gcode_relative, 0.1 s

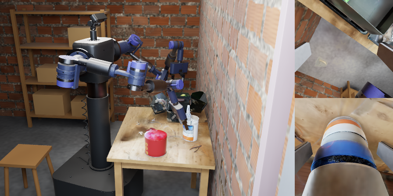R 586 -13 103, 31 22 -93, -58 81 0, 87. L 415 482 236, -5 0 -100, -66 -75 3, 90. Camera 934 -1680 909, -32 88 -34, 94 34 0

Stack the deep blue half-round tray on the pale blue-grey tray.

T1 G91 G1 X0.0 Y0.0 Z0.0 A0.0 B0.0 C0.0 S84.7
